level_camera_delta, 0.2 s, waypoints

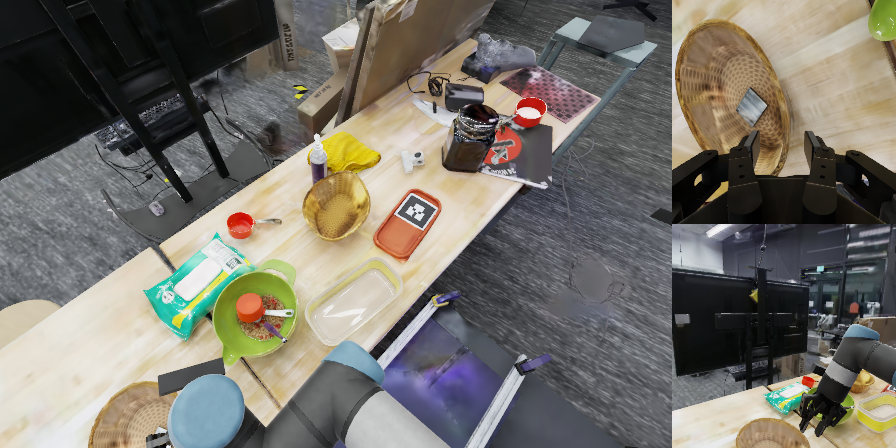R -255 657 -31, -39 91 -11, 85 41 33, 41. Camera 771, 0 86 52, 100 0 0

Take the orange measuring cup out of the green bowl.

R507471529520507501534
